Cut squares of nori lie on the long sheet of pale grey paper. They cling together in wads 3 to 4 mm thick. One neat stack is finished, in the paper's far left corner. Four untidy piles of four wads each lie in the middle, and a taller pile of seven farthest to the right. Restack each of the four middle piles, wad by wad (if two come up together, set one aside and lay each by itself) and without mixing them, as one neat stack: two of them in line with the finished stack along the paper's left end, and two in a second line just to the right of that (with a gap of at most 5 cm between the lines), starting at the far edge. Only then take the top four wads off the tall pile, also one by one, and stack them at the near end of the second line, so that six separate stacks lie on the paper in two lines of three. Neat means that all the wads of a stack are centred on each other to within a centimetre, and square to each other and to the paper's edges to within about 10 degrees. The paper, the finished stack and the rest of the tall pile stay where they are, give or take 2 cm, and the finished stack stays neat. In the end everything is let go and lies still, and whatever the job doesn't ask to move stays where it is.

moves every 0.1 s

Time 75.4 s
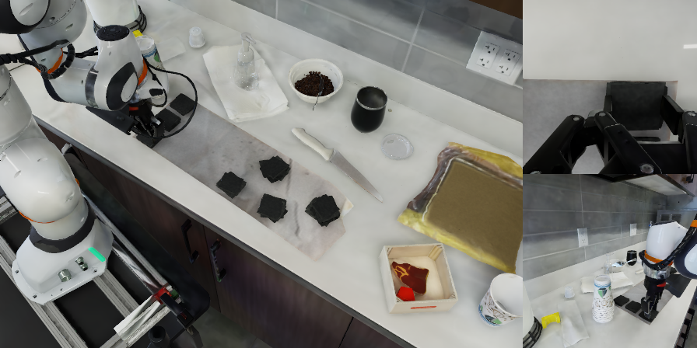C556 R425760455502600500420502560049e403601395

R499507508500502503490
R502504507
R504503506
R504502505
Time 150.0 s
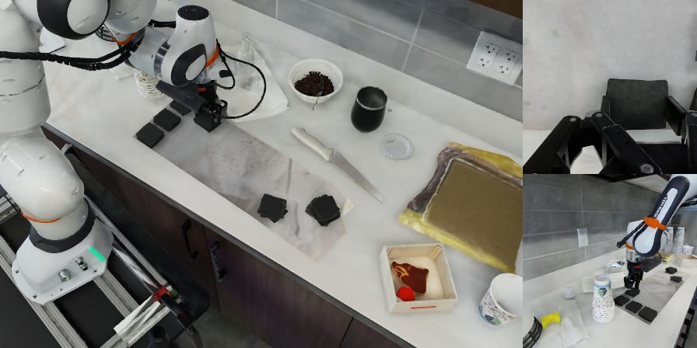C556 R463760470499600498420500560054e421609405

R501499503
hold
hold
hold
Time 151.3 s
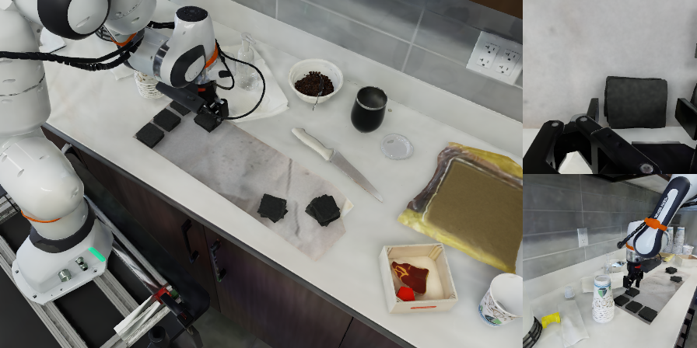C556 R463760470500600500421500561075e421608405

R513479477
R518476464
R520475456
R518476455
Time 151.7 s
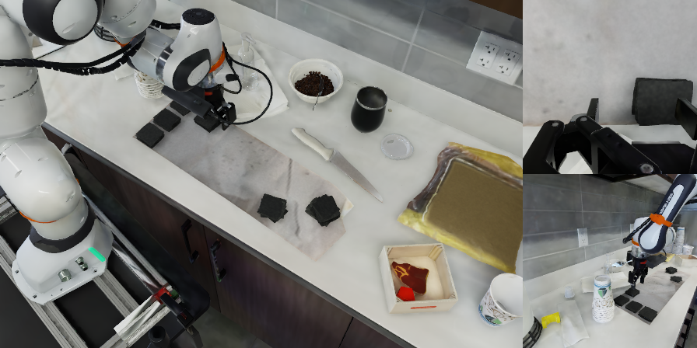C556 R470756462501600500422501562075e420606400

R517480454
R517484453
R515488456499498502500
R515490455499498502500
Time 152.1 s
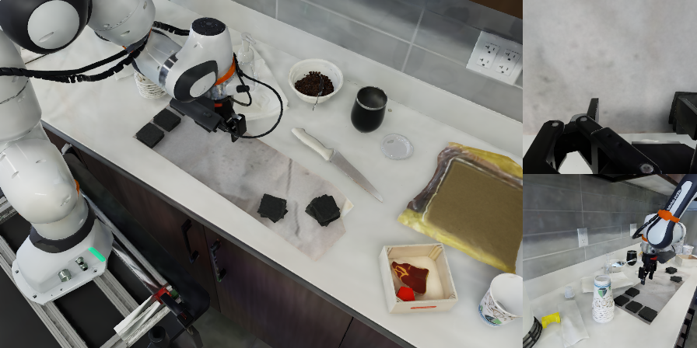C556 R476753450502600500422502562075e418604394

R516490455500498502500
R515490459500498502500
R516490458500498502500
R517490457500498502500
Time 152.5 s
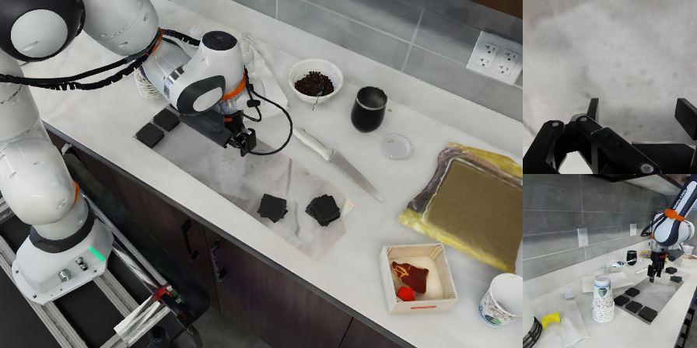C556 R482752438502600499421502562075e417603391

R515490460500498502500
R515490460501498502500
R514490463501498502500
R512490467501498503500
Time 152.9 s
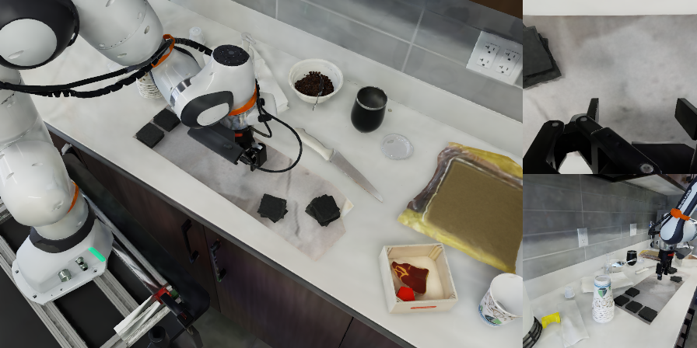C556 R489751426502600499421502562075e417603388

R509491471501498503500
R504492481501498502500
R503492485
R502492488
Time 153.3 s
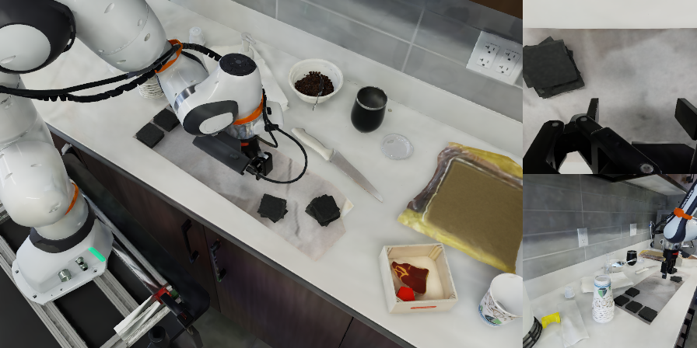C556 R491751420502600499421502562075e418602386

R503492487
R503492487
R503492487
R502492488501498502500
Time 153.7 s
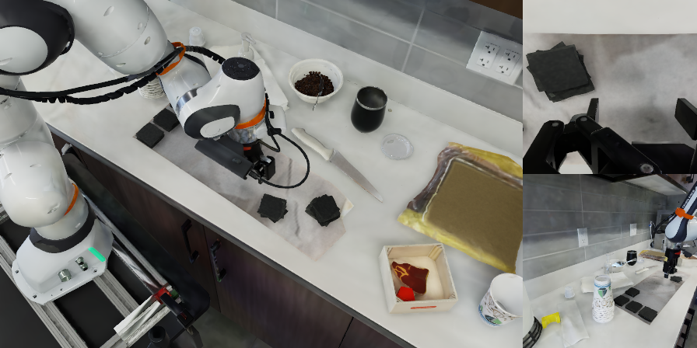C556 R493750417502600499421502561075e418602385

R502492489501498502500
R502492490501498503500
R501492492501499503500
R500492495
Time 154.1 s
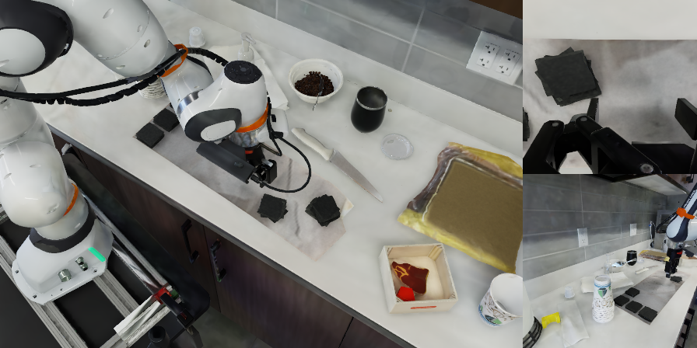C556 R493750415502600499421502561075e418602385

R500492497
R500492499
R500492499
R500492499
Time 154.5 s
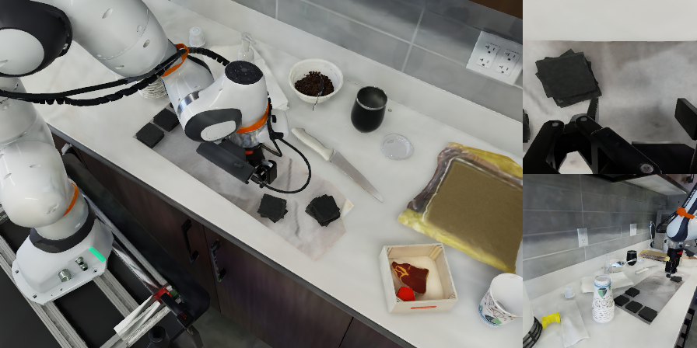C556 R493750415501600499421501561075e417602385

R501493499
R501495500
R500498500
hold
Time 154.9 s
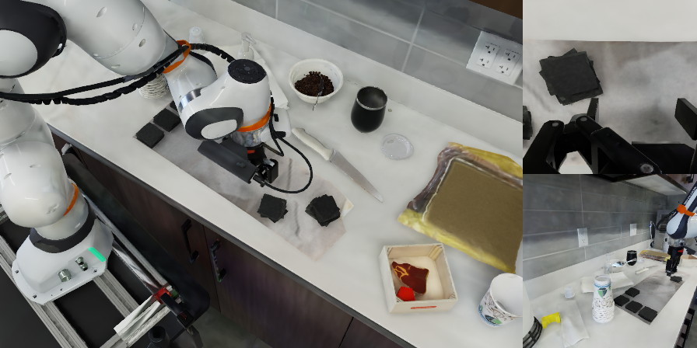C556 R494748414500600500421500561075e416602384

hold
hold
hold
hold
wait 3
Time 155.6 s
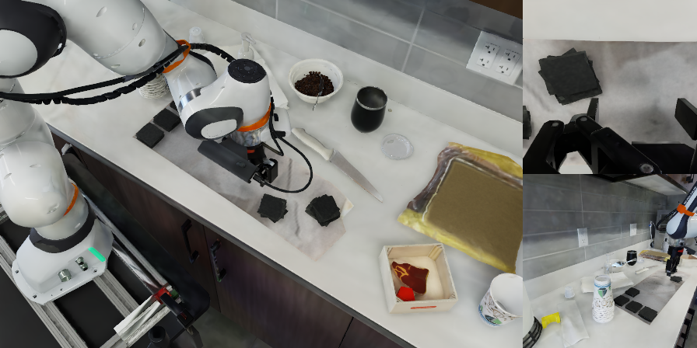C556 R493748414500600500420500560075e416602384

hold
hold
R508508491500497500500
R515514482500493500500
R523519474500491499500
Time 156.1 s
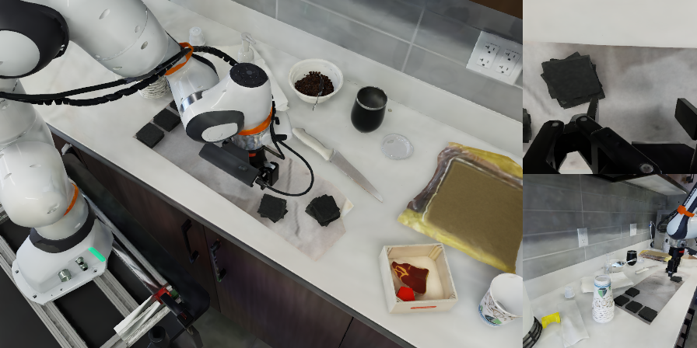C556 R494750412499600500418499557075e418602384

R528521473500491499500
R526519477500492498500
R524517481500493498500
R522514484500493498500
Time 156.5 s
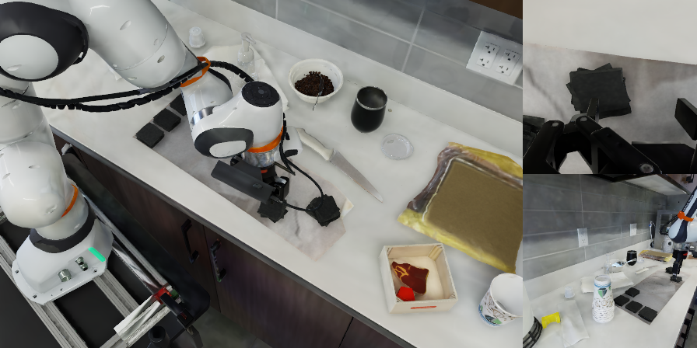C556 R499755405499600499414499551075e424604385

R520511486501494498500
R518508488501495498500
R516507489501496498500
R514505492500497498500
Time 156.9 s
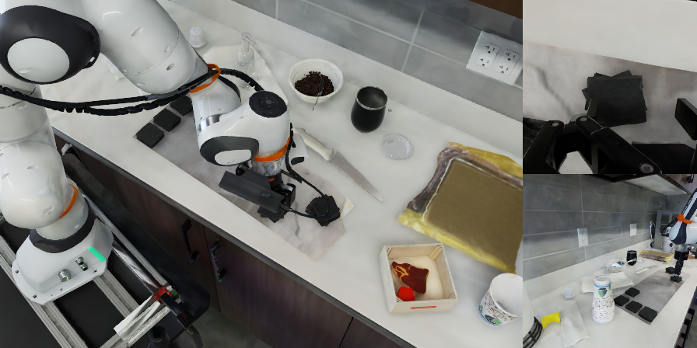C556 R502757401498600499412499547075e428606385

R512506494500496498500
R511508496500495498500
R511509495500494498500
R510510495501494498500
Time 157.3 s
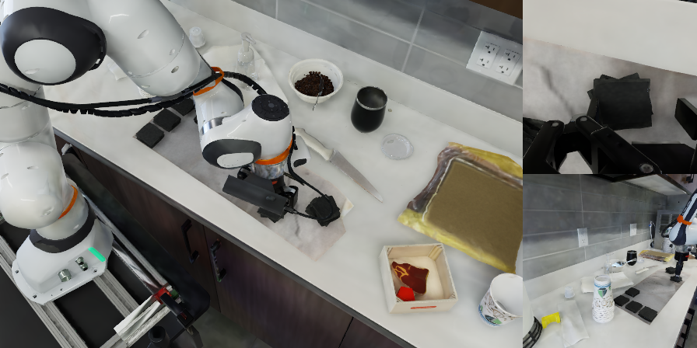C556 R503759400499600499410499543075e429607386

R510507496501496498500
R509505497
R508503500
R507501501
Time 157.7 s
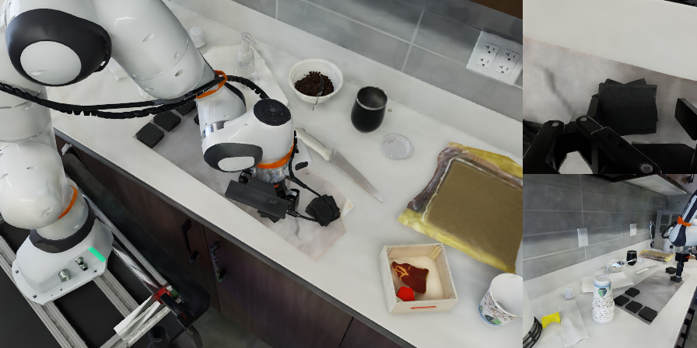C556 R504760399498600499409499541075e431608386

R507501501
R507501501
R505501500
R503501500
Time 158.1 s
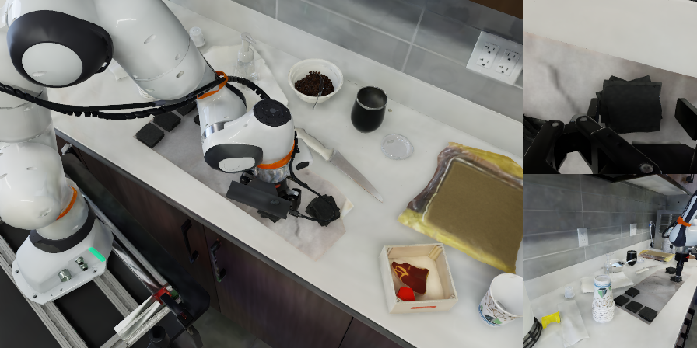C556 R505760399500600500409500541075e431608386

R502501500
hold
hold
hold
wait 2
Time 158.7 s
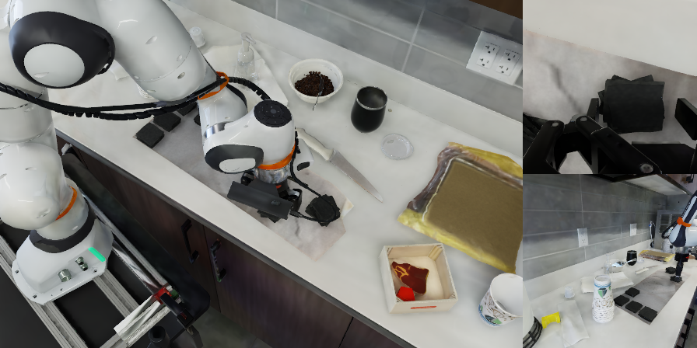C556 R506760399500600500409500541075e432608386

R499500500500500500460
R499500500500500500460
R499500500500500500460
R499500500500500500460
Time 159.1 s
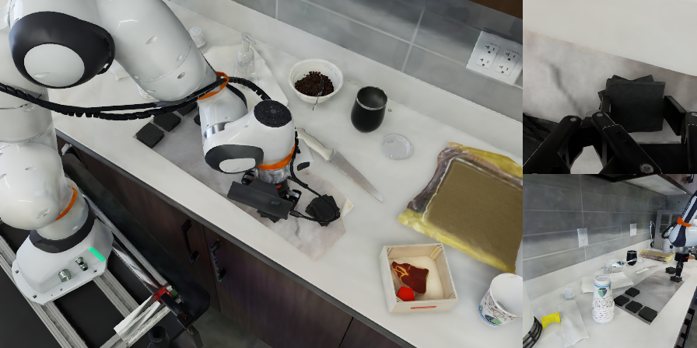C556 R506760400500600500409500541053e432608386

R499496500500500500460
R499492500500500500460
R490486510500504500460
R481480520500508500490
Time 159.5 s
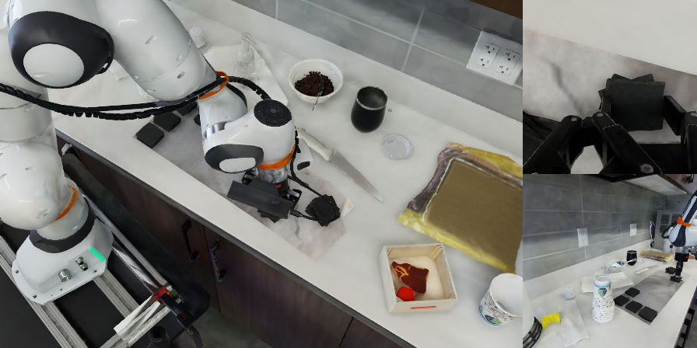C556 R506760400501600500409501542052e431608386

R479480520500509501490
R470479526499510501490
R466479526499510501490
R464480525499510501490
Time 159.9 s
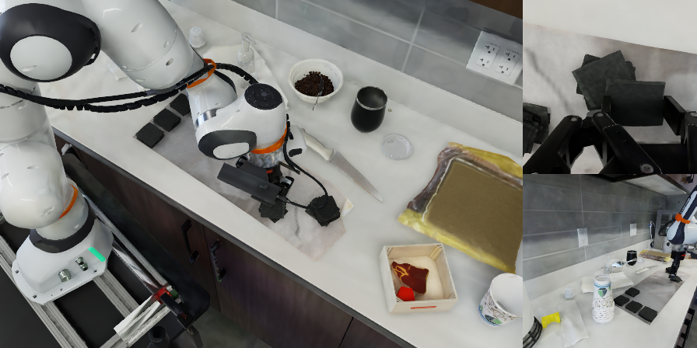C556 R501756408501600501413500549052e426605386

R469483518498508501490
R469473517498510501490
R468463517498512501490
R474467512498510501490
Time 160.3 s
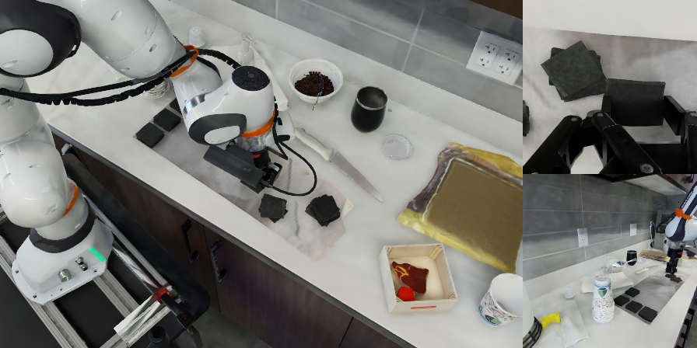C556 R495750415501600501418500557052e419603385

R479475506499507501490
R484485499498504501490
R487493496498503501490
R488496496498502501490
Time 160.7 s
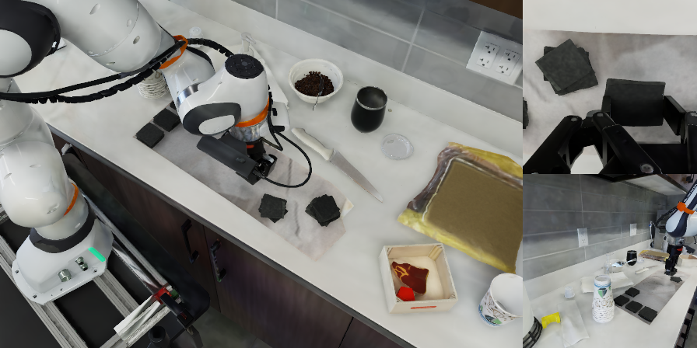C556 R493746417501600502419500559052e414601383

R489497496498502501490
R491496497
R494496499
R498497499
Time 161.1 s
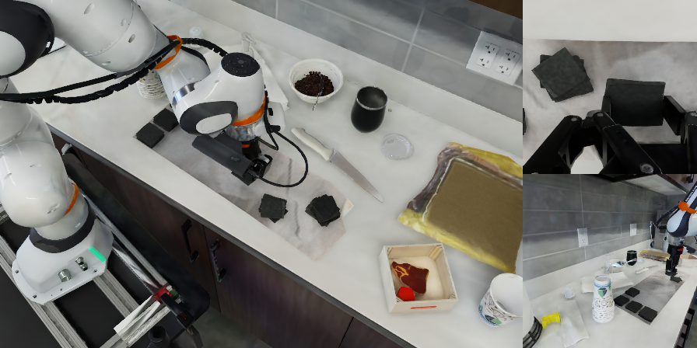C556 R491745416500600500420500560052e412601383

R500498499
hold
hold
hold
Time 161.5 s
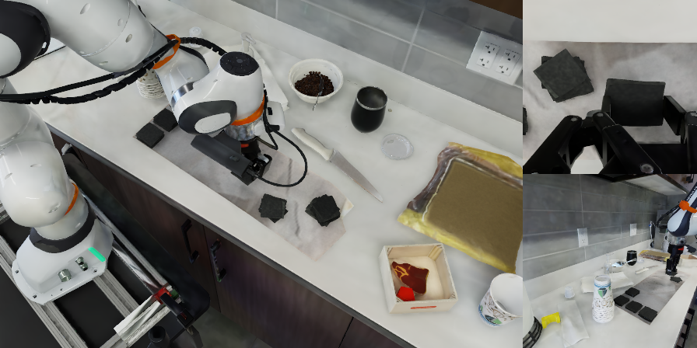C556 R491745416500600500420500561052e412601382

hold
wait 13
R492503511
R483506521500499500490
R474509530
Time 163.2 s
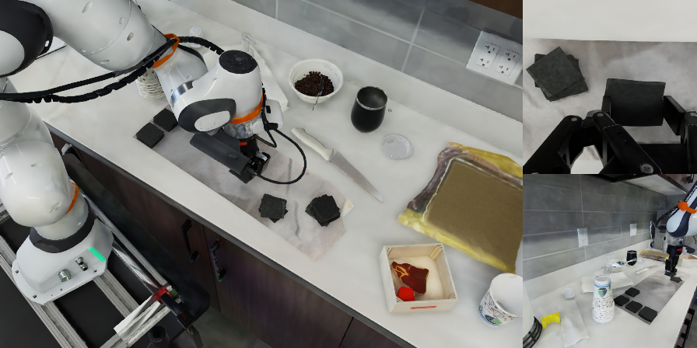C556 R489746418499600499420500559052e412601383

R468511535500499500490
R465512536
R465512535501500499490
R466512533501500498490
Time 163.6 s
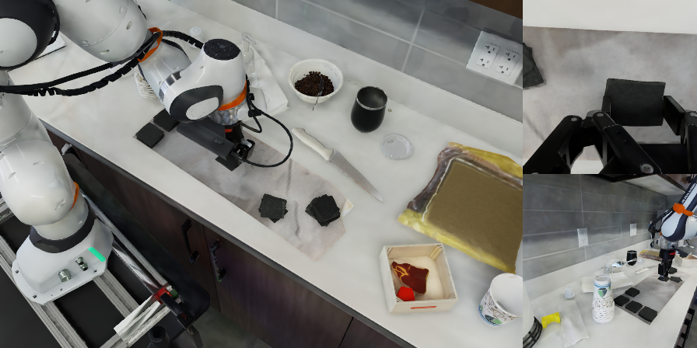C556 R480748428498600499418500557052e412601385

R466511533
R466511532501500499490
R466511532
R467512532
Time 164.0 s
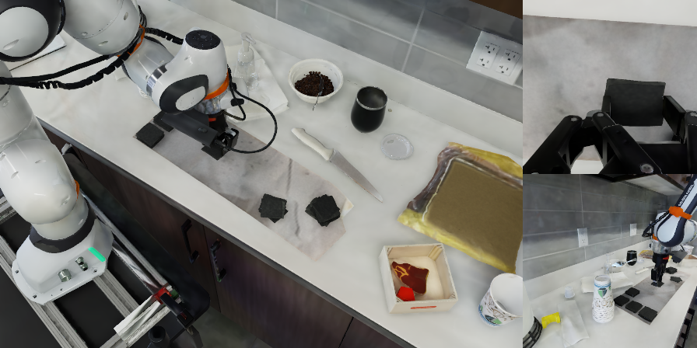C556 R470752440499600499417500556052e411601389

R467513533501500499490
R467514533
R467516532
R469517531501500499490
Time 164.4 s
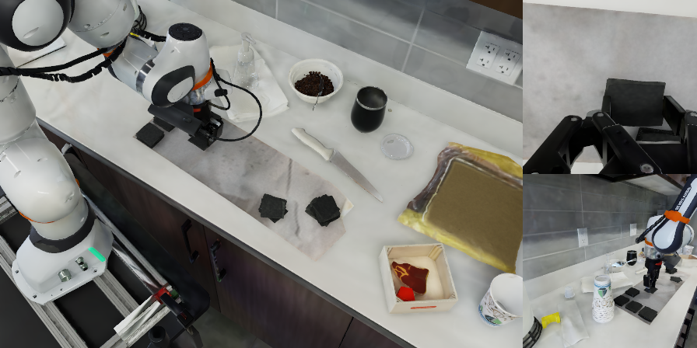C556 R460755450499600499416500554052e413602394

R471519530
R479520523
R487520517
R494515511
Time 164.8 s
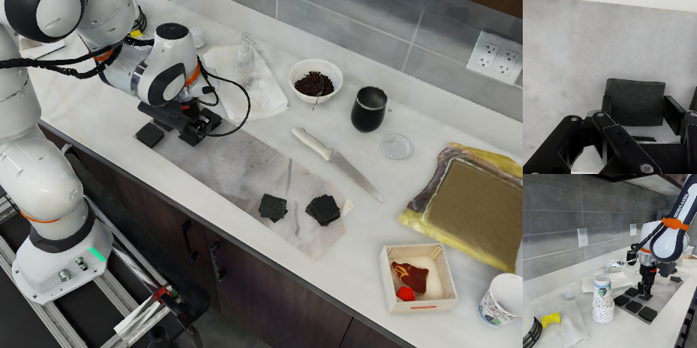C556 R453761456499600499416500554052e415604399

R499509507
R501504505
R501501504
R501500503
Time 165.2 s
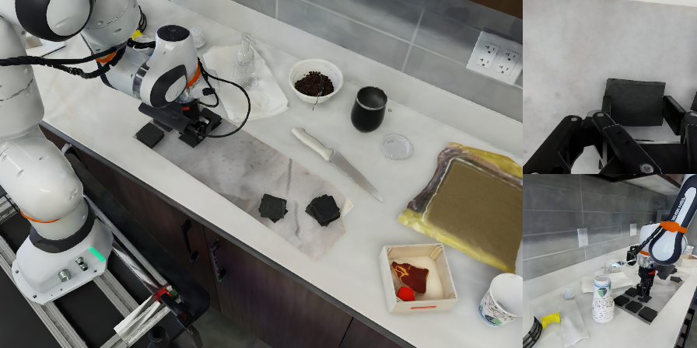C556 R453762457499600499416500554052e417605401

R500500502
hold
hold
hold
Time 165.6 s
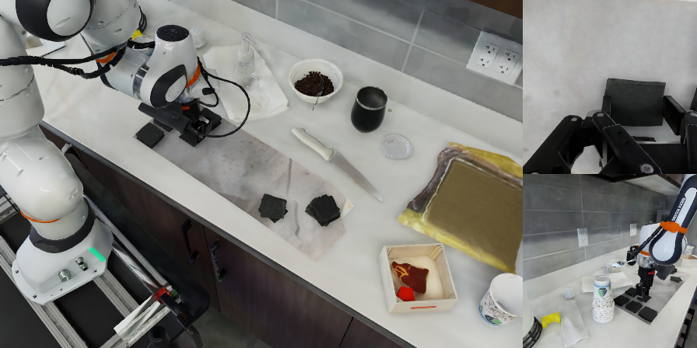C556 R453762457500600499416500555052e417605401

hold
hold
hold
R499500499500499500514
